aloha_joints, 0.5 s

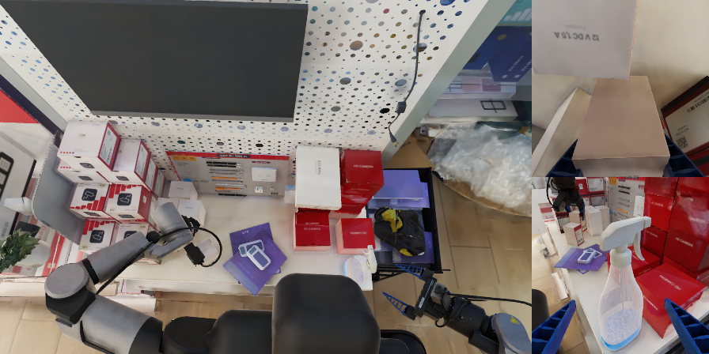R joints 49 -66 -20 -100 23 -70 -30, 199 -320 203, 48 83 -29, 87 -50 0, 90. L joints -45 85 -57 -120 -115 -70 -5, 332 356 104, 15 13 -98, -67 75 0, 58. Camera 78 55 1200, 41 2 -91, 5 -100 0
[-0.790, 1.483, -0.999, -2.093, -2.014, -1.230, -0.082, 0.58, 0.854, -1.147, -0.347, -1.744, 0.393, -1.221, -0.519, 0.90]

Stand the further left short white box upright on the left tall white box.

[-0.825, 1.532, -0.967, -2.125, -1.938, -1.269, -0.081, 0.18, 0.854, -1.147, -0.347, -1.744, 0.393, -1.221, -0.519, 0.90]
